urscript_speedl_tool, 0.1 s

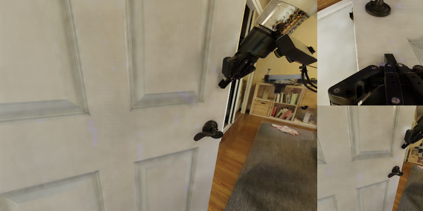R 216 62 433, -34 84 42, -89 -15 -43, 0. Camera 361, 0 30 95, 100 -1 0

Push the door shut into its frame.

speedl(in_tool([-0.125, -0.007, 0.077, -0.09, -0.05, -0.16]), a=5)
rq_move(255)
